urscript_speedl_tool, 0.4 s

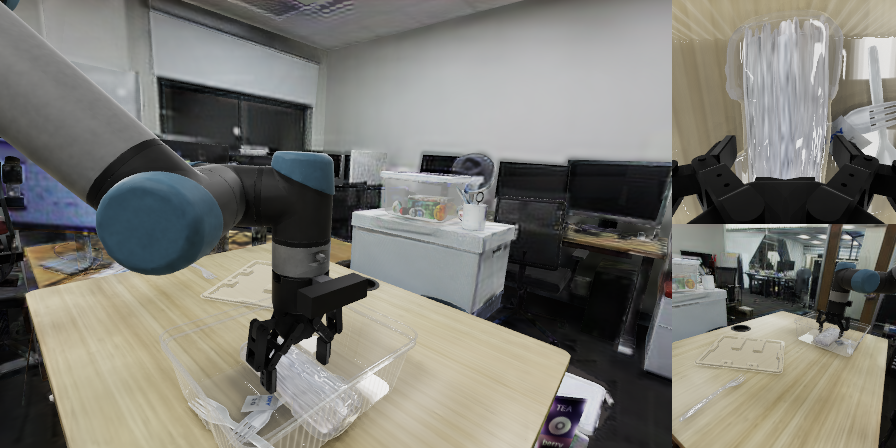R -38 308 408, 0 100 0, -73 0 -69, 85. Camera 340, 1 22 98, 100 -5 0

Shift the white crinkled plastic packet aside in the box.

speedl(in_tool([0.002, -0.001, -0.005, 0.00, 0.00, 0.00]), a=5)
rq_move(120)
